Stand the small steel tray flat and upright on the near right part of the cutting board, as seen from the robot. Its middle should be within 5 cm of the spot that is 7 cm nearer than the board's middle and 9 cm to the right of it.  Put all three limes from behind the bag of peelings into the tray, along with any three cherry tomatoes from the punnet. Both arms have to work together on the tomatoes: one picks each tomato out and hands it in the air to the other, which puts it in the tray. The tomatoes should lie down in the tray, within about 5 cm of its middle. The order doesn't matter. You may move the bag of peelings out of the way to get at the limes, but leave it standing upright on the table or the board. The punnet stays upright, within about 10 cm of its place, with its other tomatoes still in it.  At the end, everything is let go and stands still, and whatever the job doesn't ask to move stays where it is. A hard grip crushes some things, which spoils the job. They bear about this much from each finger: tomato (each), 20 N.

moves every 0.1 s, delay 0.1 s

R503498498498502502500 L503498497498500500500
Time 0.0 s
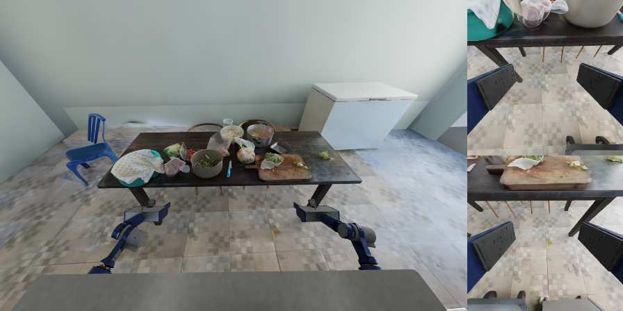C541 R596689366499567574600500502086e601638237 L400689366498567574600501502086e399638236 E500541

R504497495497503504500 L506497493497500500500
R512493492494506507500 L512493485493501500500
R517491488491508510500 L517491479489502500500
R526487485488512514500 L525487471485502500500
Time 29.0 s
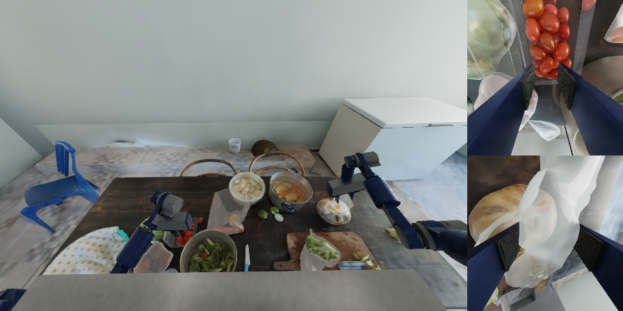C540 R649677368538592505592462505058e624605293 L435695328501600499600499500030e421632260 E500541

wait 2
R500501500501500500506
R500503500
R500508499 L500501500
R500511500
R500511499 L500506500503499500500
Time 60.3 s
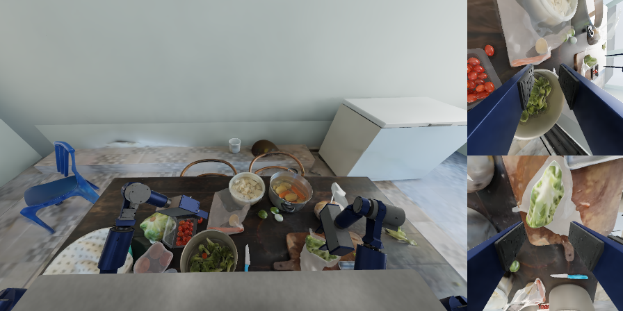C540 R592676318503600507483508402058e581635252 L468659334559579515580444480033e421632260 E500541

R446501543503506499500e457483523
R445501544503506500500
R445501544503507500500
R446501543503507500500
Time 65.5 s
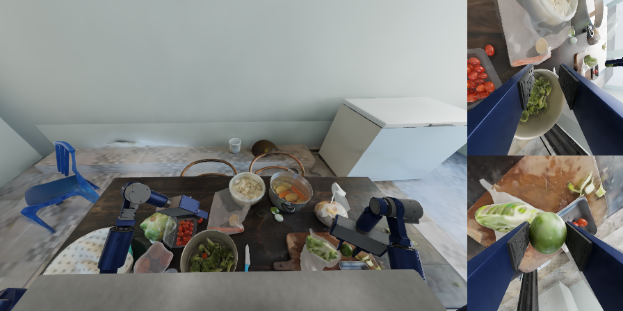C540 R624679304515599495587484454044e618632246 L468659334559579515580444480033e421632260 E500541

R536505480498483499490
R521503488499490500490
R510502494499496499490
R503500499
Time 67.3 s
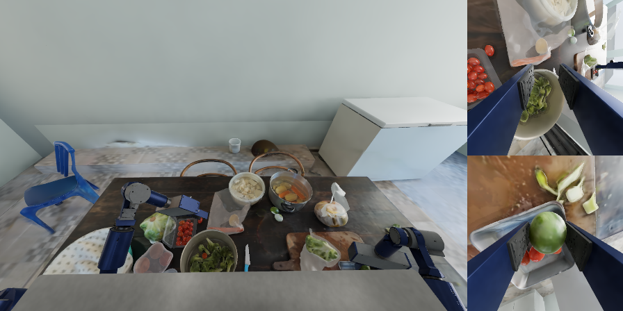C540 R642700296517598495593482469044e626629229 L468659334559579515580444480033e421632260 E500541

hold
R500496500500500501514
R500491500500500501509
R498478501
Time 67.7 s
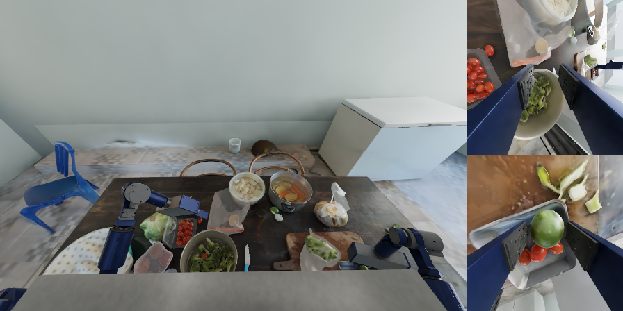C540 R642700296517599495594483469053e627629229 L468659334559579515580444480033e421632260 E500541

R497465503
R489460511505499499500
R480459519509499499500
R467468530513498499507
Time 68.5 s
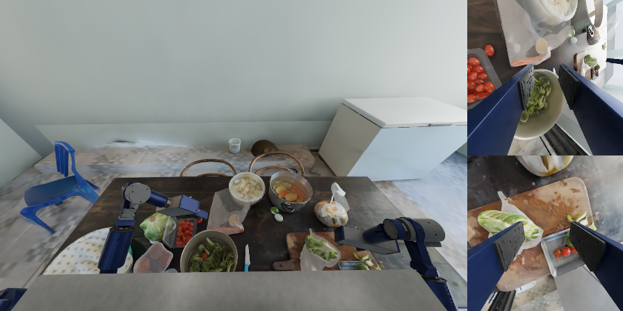C540 R620677314519595524595488470060e619632232 L468659334559579515580444480033e421632260 E500541

R440506528519496498500
R437512522518496498500
R436516520518497498500
R435517519519496498500
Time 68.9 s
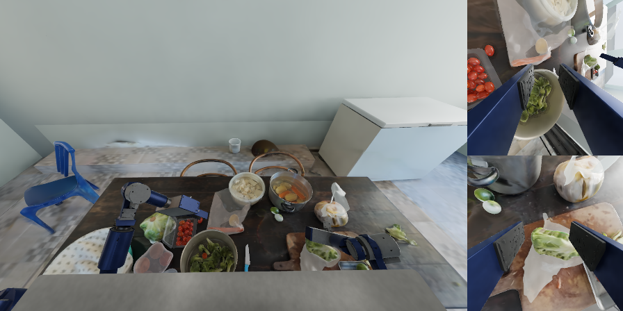C540 R595680326521584551596494472060e603634223 L468659334559579515580444480033e421632260 E500541

R435516518519496498500
R443518520516496499500e450493484
R450520523514497499500e452493495
R469523527510499499500
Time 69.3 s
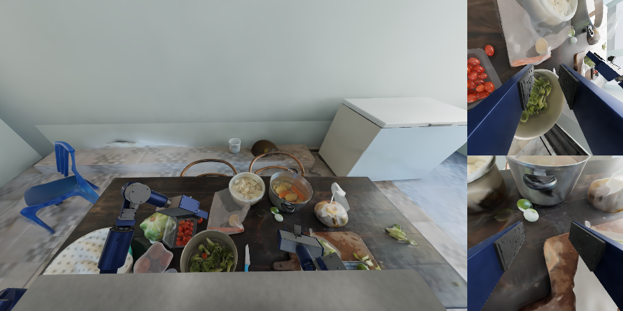C540 R570688334519567572597498476060e586632214 L468659334559579515580444480033e421632260 E500541

R482525531506498499500
R497521530503499499500
R503518524
R504510515
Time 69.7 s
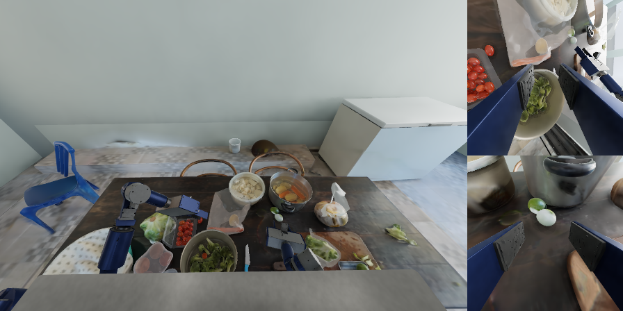C540 R563698345518562577598499478060e577633221 L468659334559579515580444480033e421632260 E500541

R502504507
R501501502
hold
hold
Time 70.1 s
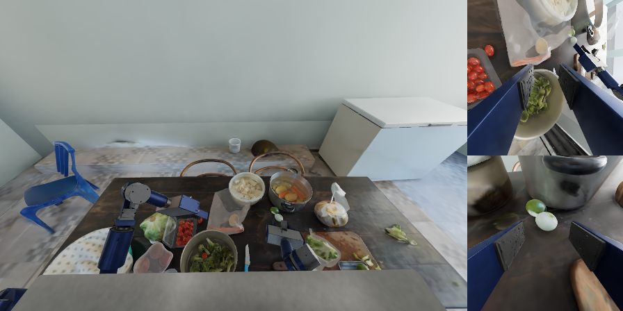C540 R564700348518561577598499478060e577634225 L468659334559579515580444480033e421632260 E500541

hold
R501503504
R502505507
R503510513
R504514518
R505515521
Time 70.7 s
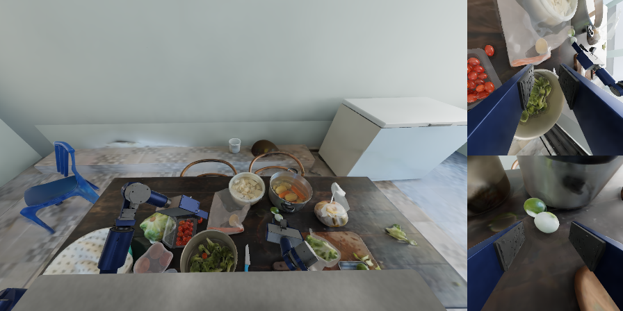C540 R565704353518562577597500478060e577634230 L468659334559579515580444480033e421632260 E500541

R505515521
R504511516
R503508512
R502504507
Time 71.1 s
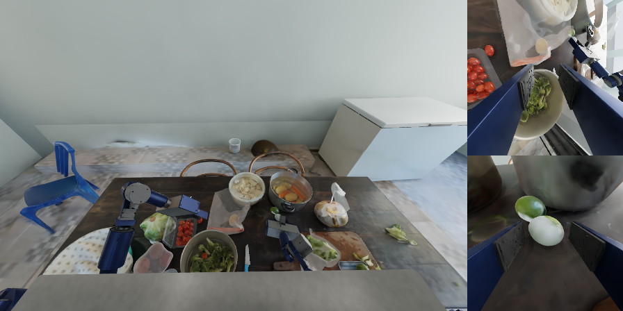C540 R566709359518561577598499478060e577635237 L468659334559579515580444480033e421632260 E500541

R501501503
R499498498500500500471
R498495494500500500471
R495485482500500500487
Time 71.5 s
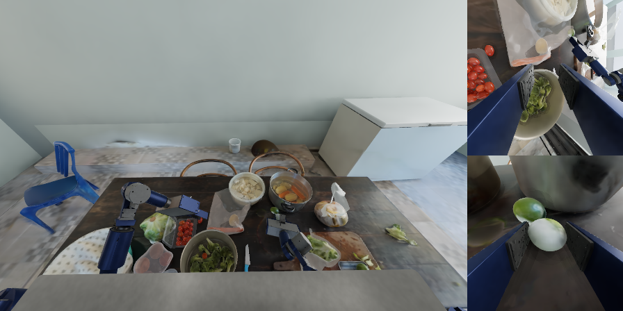C540 R567708360518561577597499477045e577634235 L468659334559579515580444480033e421632260 E500541

R493477470500500500487
R492470459499502501487
R493464454499503502490
R504467458498510506490
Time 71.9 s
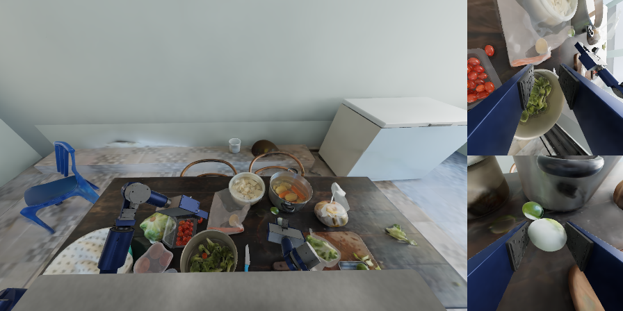C540 R565698347519561577597500476045e576633224 L468659334559579515580444480033e421632260 E500541

R515471464496516509490
R529476474494524514490
R540480481493531517490
R544481484493533519490e462491516
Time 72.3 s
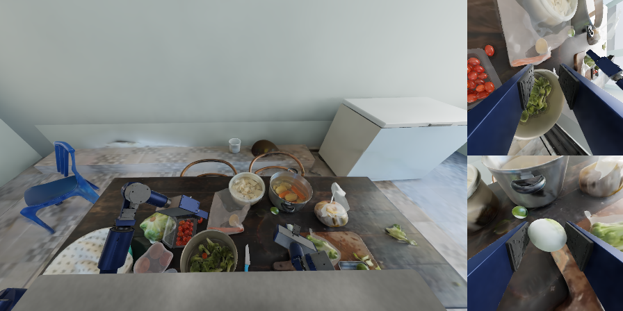C540 R573686333529570565585512449045e569629215 L468659334559579515580444480033e421632260 E500541

R544482485493534519490e462493527
R543483484493535519490
R542483484494534519490
R539488478494534519490
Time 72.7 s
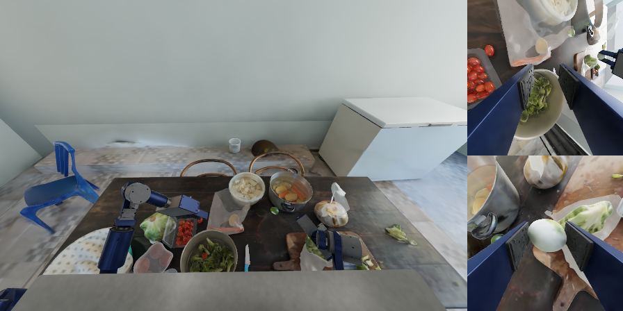C540 R593679326534585539545522413045e555626227 L468659334559579515580444480033e421632260 E500541

R536493473493534519490
R533499468493534520490
R531503464494534519490
R528504463494532518490
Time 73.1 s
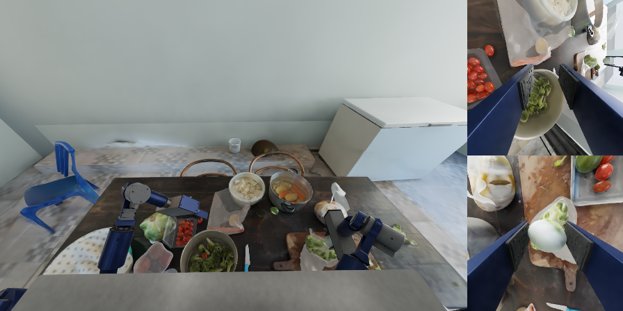C540 R610678312519597512483515403045e554626250 L468659334559579515580444480033e421632260 E500541

R526504465494531517490
R521503474495523513490
R516502482497516509490
R508501491498509505490e523509499
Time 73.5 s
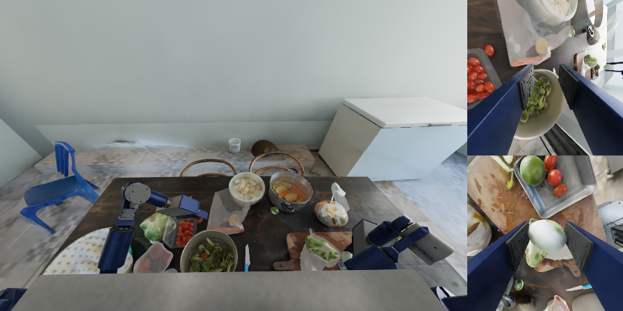C540 R618680300503600501450502413045e562628261 L468659334559579515580444480033e421632260 E500541

R503500497499503502490e518510490
hold
hold
hold
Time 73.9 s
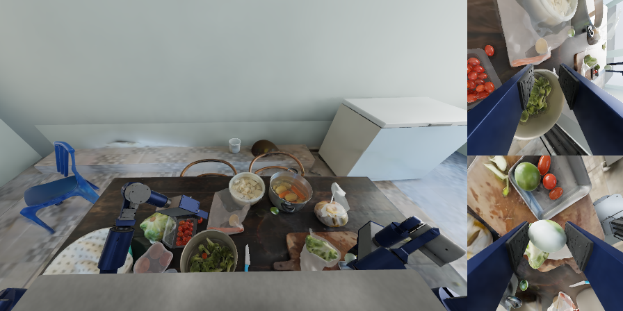C540 R620679299500600500446500416045e568630261 L468659334559579515580444480033e421632260 E500541

hold
R503505498
R506509497
R511519495
R514528494e516511476
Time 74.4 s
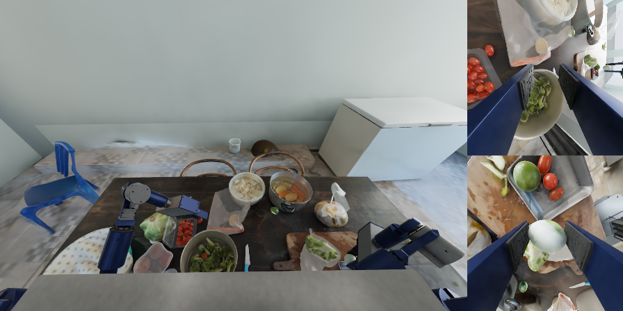C540 R621683299500600500446500416045e569631260 L468659334559579515580444480033e421632260 E500541

R512532494500501499490e517511472
R510532494
R504526497
R501519499
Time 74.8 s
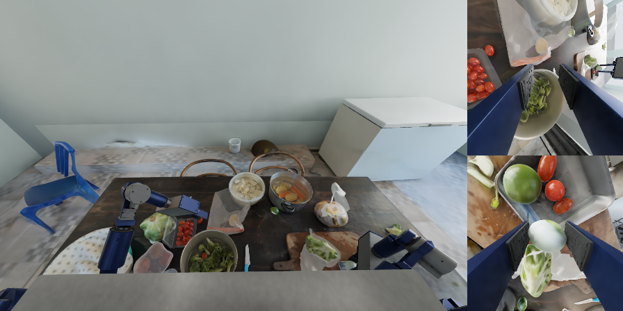C540 R626695296501600500445500416045e573634252 L468659334559579515580444480033e421632260 E500541

R500512500e509504486
R500507499e512505485
R501503499
hold
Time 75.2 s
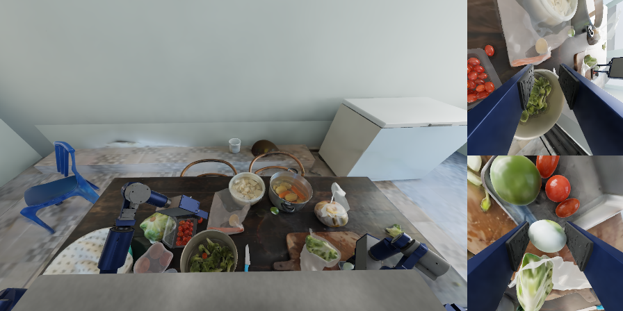C540 R627700296501600500445500417045e576635248 L468659334559579515580444480033e421632260 E500541

R500496500500500500514
R500491500500500500509e508502494
R499477502500499500500e511502497
R498466502500498499500
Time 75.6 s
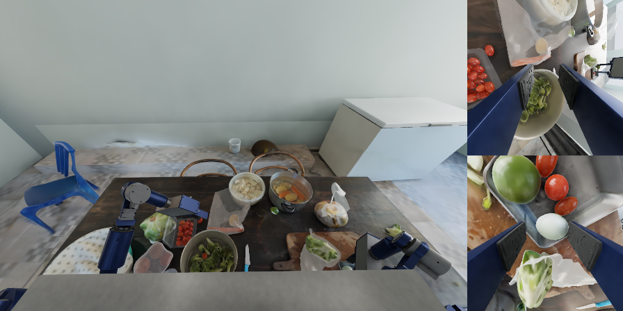C540 R626696296500600499445500416055e578636248 L468659334559579515580444480033e421632260 E500541

R491461512501493496500
R483460522501488494500
R472469535500480491509
R465478544500475489509
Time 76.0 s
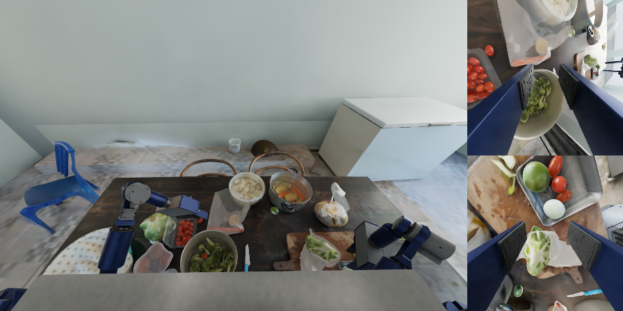C540 R619680305510600501461504408060e578635251 L468659334559579515580444480033e421632260 E500541

R458486547501472488500
R455491548501471486500
R450497545501471486500
R448500542501471487500
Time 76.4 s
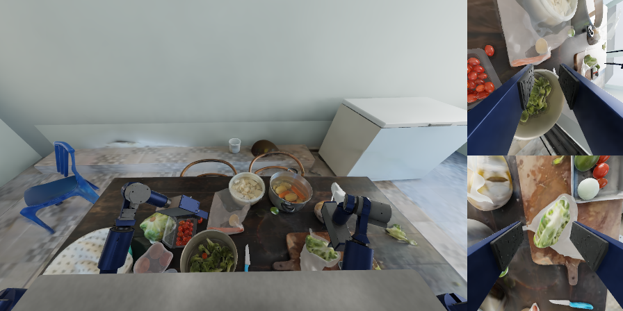C540 R600676324527596510504509401063e574633254 L468659334559579515580444480033e421632260 E500541

R445504538501471487500
R444507537501471486500
R443508537501471486500
R443507537501471486500
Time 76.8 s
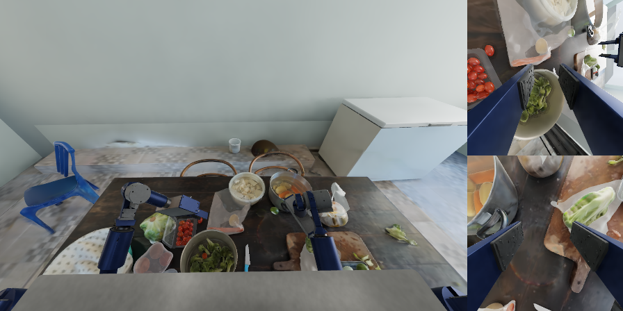C540 R579679338537590523542506409063e571631256 L468659334559579515580444480033e421632260 E500541

R446508536501472487500
R450510536501473488500
R466518533501480491500
R481524531501486493500
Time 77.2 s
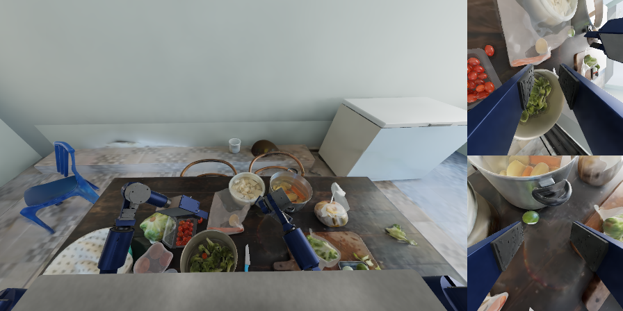C540 R557684353540583540574496433063e567627264 L468659334559579515580444480033e421632260 E500541

R498527524500492496500
R508527519500497498500
R510520512
R507512507
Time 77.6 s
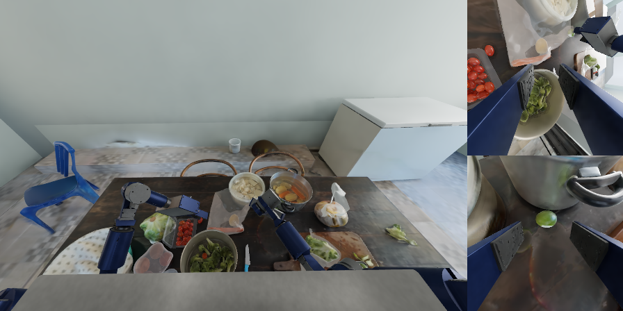C540 R555695362540580544581492441063e566624270 L468659334559579515580444480033e421632260 E500541

R503505503
hold
hold
hold
